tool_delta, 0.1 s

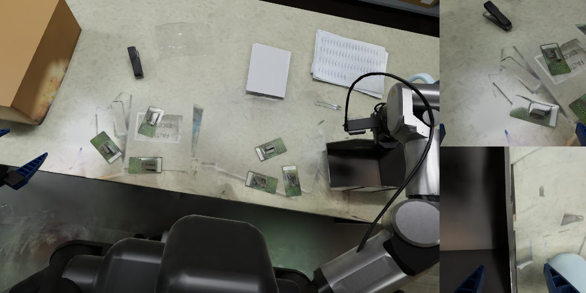R 560 709 242, 29 96 0, 1 0 100, 47. L -379 603 159, 42 59 69, 86 -1 -51, 101. Camera 846, 10 96 27, 99 -11 0

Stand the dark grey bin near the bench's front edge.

R499499531500500501474
